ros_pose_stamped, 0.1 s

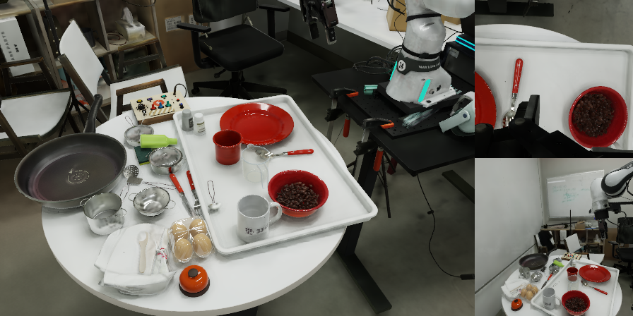R 395 69 396, -22 25 -94, 5 97 25, 88. Camera 926 915 812, -26 -73 -63, -94 33 0
pose: {position: {x: 0.3951, y: 0.0686, z: 0.3961}, orientation: {x: -0.011, y: -0.986, z: -0.126, w: 0.111}}
gripper: {position: 0.0876}

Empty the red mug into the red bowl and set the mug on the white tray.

pose: {position: {x: 0.4036, y: 0.0627, z: 0.3897}, orientation: {x: -0.036, y: -0.983, z: -0.133, w: 0.120}}
gripper: {position: 0.0476}
